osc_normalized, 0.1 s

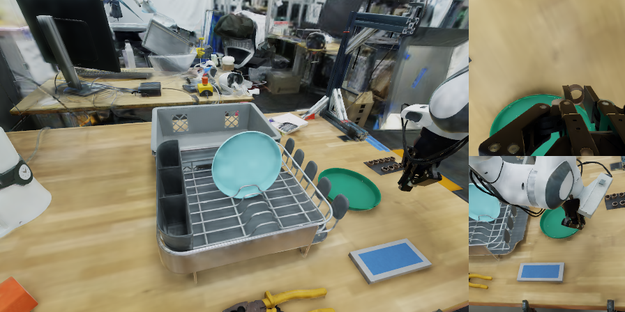R 466 -28 87, 3 -1 -100, -92 38 -3, 18. Camera 125 539 480, 79 -20 -58, -21 -98 5

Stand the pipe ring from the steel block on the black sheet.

[0.082, -0.042, -0.007, 0.004, 0.000, 0.071, 1.00]
